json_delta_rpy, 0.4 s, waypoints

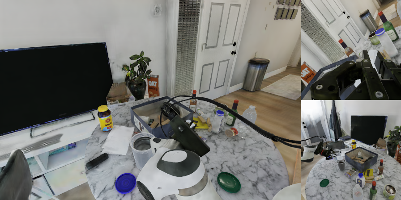R 507 118 206, 21 -98 -2, -78 -15 -60, 15. Camera 264 587 589, 65 -61 -46, -69 -72 -3

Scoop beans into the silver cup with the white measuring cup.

{"arm": {"position": {"x": 0.4, "y": -0.6, "z": -26.8}, "rotation": {"roll": -5.6, "pitch": 0.8, "yaw": -0.1}, "grip": 0.00}}
